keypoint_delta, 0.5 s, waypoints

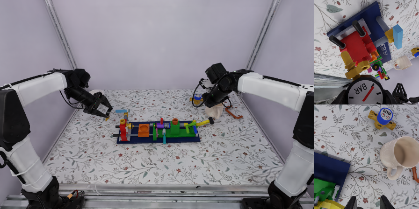R 251 479 580, -2 85 53, 92 -19 34, 28. L -243 479 522, 62 78 9, 34 -37 87, 43. Camera 660, -1 64 77, 100 2 0

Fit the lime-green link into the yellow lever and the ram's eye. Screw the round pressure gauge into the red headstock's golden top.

R558510588464514427467534446 L513503505535457454568430529
